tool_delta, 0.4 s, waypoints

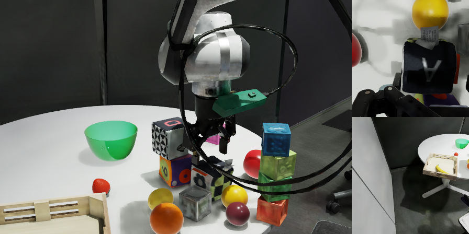R 83 474 958, 2 100 -2, -78 0 -63, 88. Camera 568, 0 36 93, 100 0 0

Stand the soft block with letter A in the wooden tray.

R492497500499497499500
